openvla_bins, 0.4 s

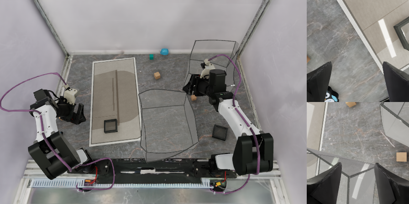R 180 -71 950, -44 -37 82, 89 -1 46, 54. L -381 70 954, 33 -1 94, 90 30 -31, 82. Camera 966, -1 -49 -87

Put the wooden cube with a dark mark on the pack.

163 132 121 130 158 126 163 104 125 128 123 106 97 246
